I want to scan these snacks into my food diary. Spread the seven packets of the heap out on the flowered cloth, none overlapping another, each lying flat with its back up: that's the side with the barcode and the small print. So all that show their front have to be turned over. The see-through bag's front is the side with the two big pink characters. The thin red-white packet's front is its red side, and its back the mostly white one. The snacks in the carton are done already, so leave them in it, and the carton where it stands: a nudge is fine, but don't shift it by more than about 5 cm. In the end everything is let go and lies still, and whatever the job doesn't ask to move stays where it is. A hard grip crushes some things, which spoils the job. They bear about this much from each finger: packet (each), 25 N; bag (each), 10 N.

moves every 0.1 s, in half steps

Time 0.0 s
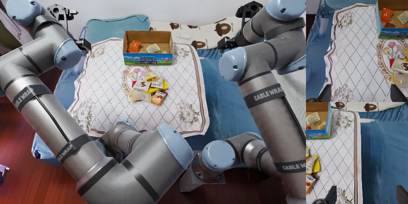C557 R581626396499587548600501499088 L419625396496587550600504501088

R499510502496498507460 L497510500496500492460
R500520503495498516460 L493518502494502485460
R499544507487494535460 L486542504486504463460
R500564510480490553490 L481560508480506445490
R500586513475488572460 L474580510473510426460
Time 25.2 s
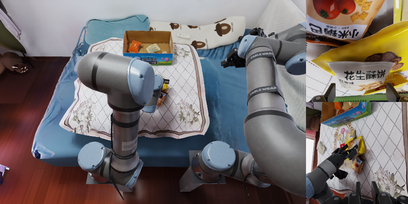C557 R581650400435573522575567502020 L505718433506575565401497513077

L498508499
L498508499
L498508499
L498508499
L498508499
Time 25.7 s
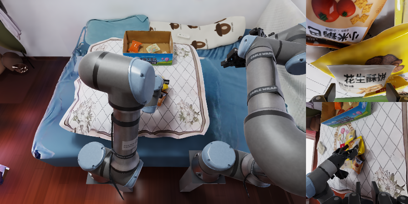C557 R581650400435573522575567502020 L505720433506575565401497513077

L498508499
L498508499
L498508499
L498508499
L498508499
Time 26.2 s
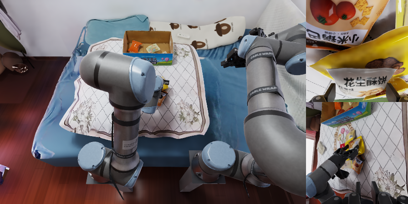C557 R581650400435573522575567502020 L505721433506575565401497513077

L498508499
L498508499
L498508499
L498506499
L498504499
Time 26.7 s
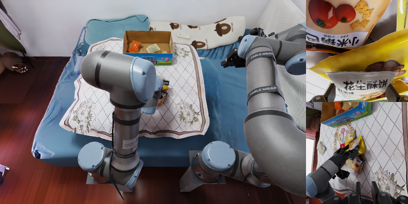C557 R581650400435573522575567502020 L505722433506575565401497513077

L497504500
L497502500
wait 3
L500500500501502498491
L500500500501502498491
L503500500501502498491
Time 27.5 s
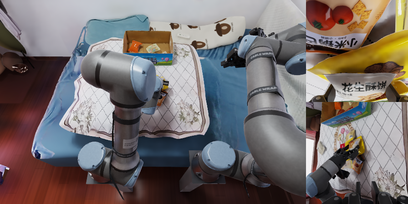C557 R581650400435573522575567502020 L505722433507575566401497514073

hold
hold
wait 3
L499494494
L499488489
L500468482
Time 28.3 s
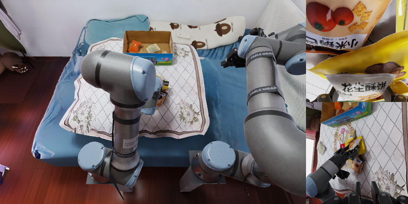C557 R581650400435573522575567502020 L505722433507575566401497514068

L501448477
L501438480
L500436484
L499450492
L499466494
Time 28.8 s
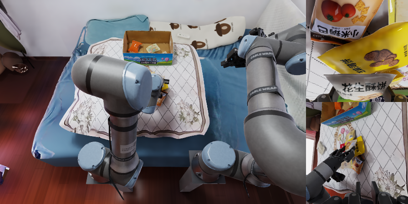C557 R581650400435573522575567502020 L505714430507575566401497514068

L500480497
L498488499
L500494500
L500496500
hold
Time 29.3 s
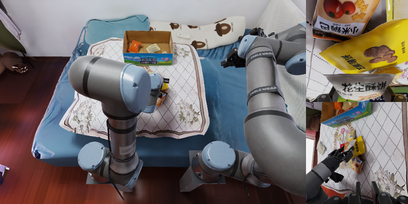C557 R581650400435573522575567502020 L505712430507575566401497514068

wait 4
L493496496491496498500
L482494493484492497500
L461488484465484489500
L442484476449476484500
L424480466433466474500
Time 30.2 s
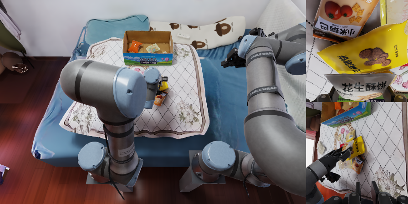C557 R581650400435573522575567502020 L502711428506582556400502509068

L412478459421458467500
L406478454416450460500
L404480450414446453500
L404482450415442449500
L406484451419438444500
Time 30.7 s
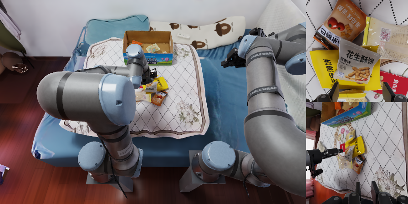C557 R581650400435573522575567502020 L488709422516597520404520479068

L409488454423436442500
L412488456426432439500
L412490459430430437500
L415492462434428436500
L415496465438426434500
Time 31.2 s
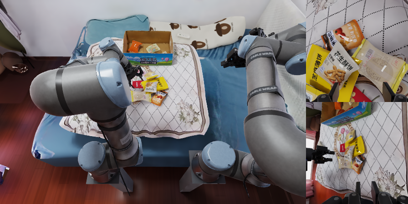C557 R581650400435573522575567502020 L474708415543590493427531439068

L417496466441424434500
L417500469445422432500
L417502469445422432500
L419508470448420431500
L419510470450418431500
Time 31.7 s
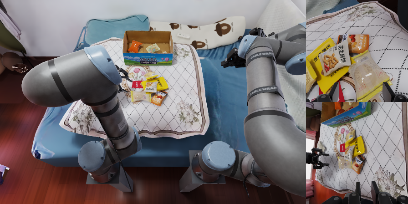C557 R581650400435573522575567502020 L462708410574567494469527409068

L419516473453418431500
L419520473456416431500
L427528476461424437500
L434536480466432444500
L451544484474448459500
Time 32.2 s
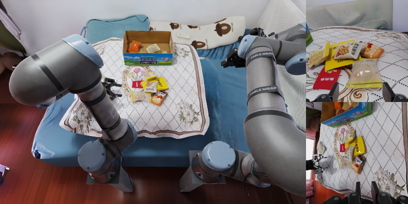C557 R581650400435573522575567502020 L451711406590540516514508401068

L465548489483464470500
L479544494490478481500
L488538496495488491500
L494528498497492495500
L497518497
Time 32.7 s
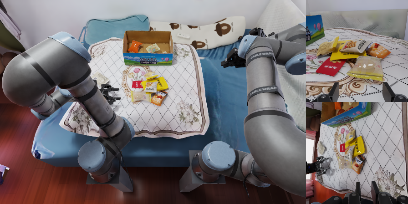C557 R581650400435573522575567502020 L447717405591532525526500403068

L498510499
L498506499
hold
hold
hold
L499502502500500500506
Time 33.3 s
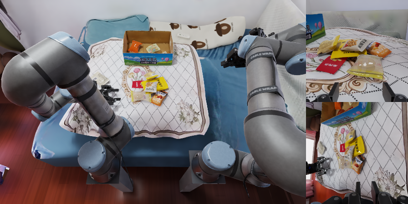C557 R581650400435573522575567502020 L447718405591531526527500404068

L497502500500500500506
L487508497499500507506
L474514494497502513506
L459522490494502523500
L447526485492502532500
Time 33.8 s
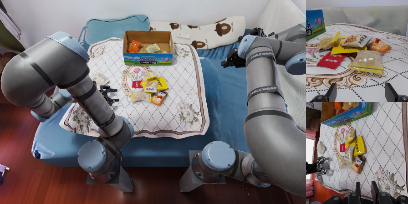C557 R581650400435573522575567502020 L445720405590536525527500404074

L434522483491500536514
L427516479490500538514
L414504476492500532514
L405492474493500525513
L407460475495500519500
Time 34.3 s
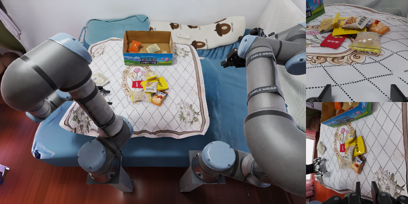C557 R581650400435573522575567502020 L433722401583552523527500404087

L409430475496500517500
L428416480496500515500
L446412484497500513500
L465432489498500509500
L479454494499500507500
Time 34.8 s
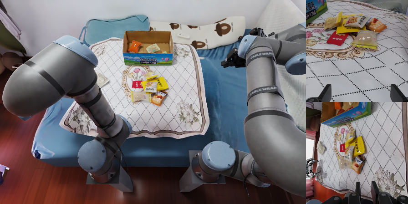C557 R581650400435573522575567502020 L423711399579558522527500404087

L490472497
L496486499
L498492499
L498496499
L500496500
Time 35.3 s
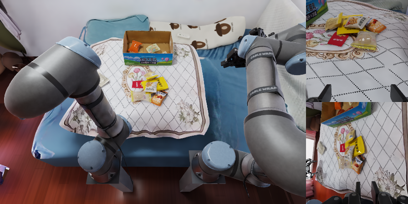C557 R581650400435573522575567502020 L422709398578559522527500404087

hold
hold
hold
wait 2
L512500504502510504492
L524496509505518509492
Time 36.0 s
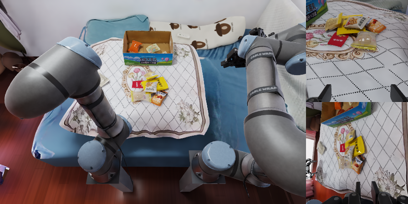C557 R581650400435573522575567502020 L423709399578559521526501403087

L553490520515540523492
L578484530525558533490
L606476540536580545500
L627472547542594553500
L642468554547604556500
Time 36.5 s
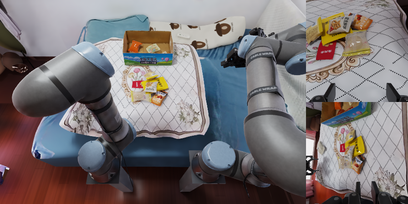C557 R581650400435573522575567502020 L435706403570571506493515401077

L649466557551610557500
L654464561554614557500
L656464562558616555500
L659462565561616552500
L660460566562616551500
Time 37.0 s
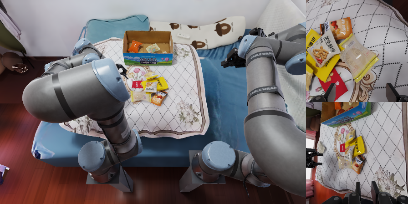C557 R581650400435573522575567502020 L457701412546589494435529430077

L662460567566616549500
L663458569567616547500
L659460568565610543500
L653464565564604539500
L628470552553586530500
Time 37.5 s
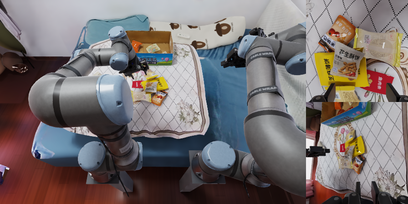C557 R581650400435573522575567502020 L481696422523597506403523489077

L602476542542568524500
L570484528529546516500
L543490517518528510500
L522494511509516505500
L511498506505508504500
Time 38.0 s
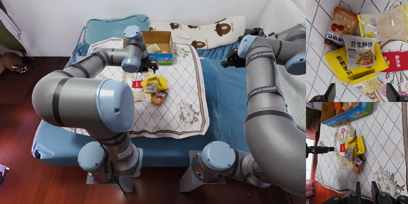C557 R581650400435573522575567502020 L491693426517597516402515515077

L505500504
hold
hold
hold
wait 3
L500510497508498499500
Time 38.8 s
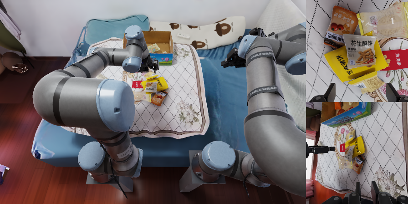C557 R581650400435573522575567502020 L492693427516597516402514517077

L503522497517496498500
L505550494539492496500
L509572492558488496500
L512592492572486494500
L513604487579486495500
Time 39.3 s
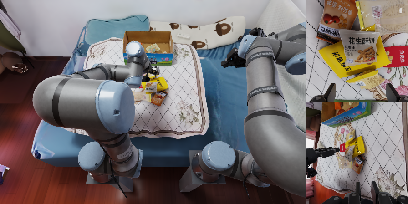C557 R581650400435573522575567502020 L493702427517591537402512515077

L513604485569488494500
L511602483558490496500
L508586484539494496500
L507568485525496497500
L504544488513498500500
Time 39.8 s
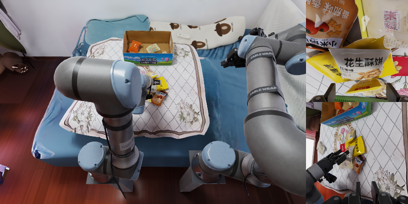C557 R581650400435573522575567502020 L494715426516578561401510514077

L504526493
L502514494
L501508496
L500504497
L500502497
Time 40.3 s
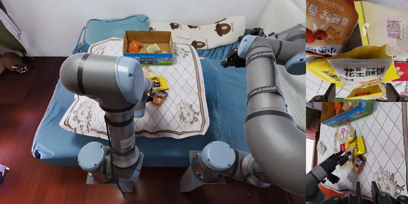C557 R581650400435573522575567502020 L495718425516576562401509514077

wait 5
L500502500
L500504500
L500506500
L500508500
L500508500
L502508501
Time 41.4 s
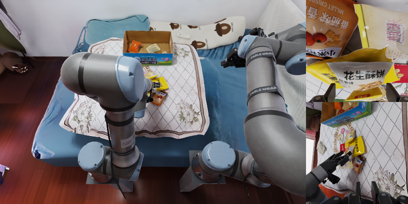C557 R581650400435573522575567502020 L495719425516577562401509514077

L502506501
L502508501
L502508501
L500508500
L500508500
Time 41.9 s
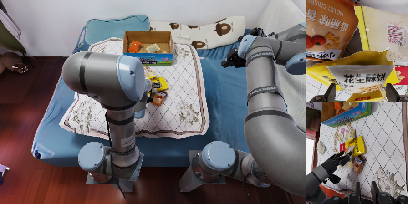C557 R581650400435573522575567502020 L495720425516577562401509514077

L500508500
L501508498
L501508498
L501508498
L500508500
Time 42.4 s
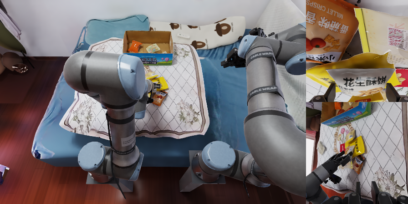C557 R581650400435573522575567502020 L495721424516577562401509514077

L500508500
L500508500
L500508500
L500508500
L500508500
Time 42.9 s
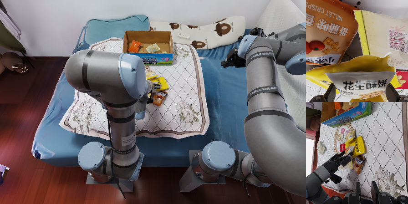C557 R581650400435573522575567502020 L495722424516577562401509514077

L500506500
L500504500
hold
hold
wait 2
L502500501500500497490
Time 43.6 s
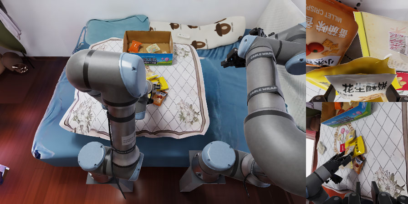C557 R581650400435573522575567502020 L495722424516577562401509514077

L502500501500500497490
L502500501500500497490
hold
hold
hold
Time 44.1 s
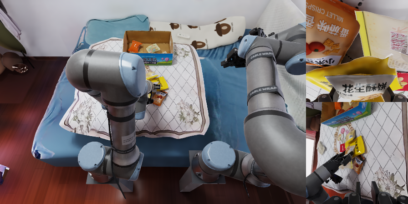C557 R581650400435573522575567502020 L495722424517576562401510514067

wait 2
L498490499
L498482499
L498460499
L500442500
L500438500
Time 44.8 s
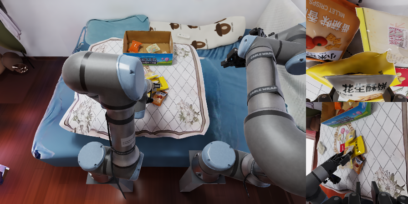C557 R581650400435573522575567502020 L495719424517577562401510514067

L502440501
L502456501
L502470501
L502482501
L502490501
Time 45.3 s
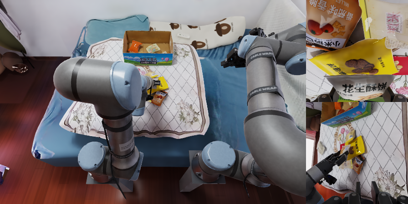C557 R581650400435573522575567502020 L495713424517577562401510514067

L502494501
L500496500
hold
hold
hold
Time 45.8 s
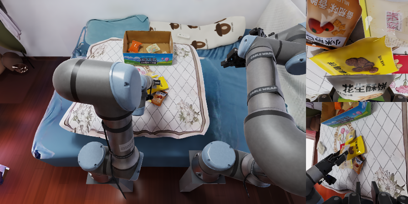C557 R581650400435573522575567502020 L495712424517577562401510514067

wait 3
L493498496493496499500
L487496494484494497500
L469488485464486491500
L452482479447478485500
L436478471431468477500
L425476465419462470500
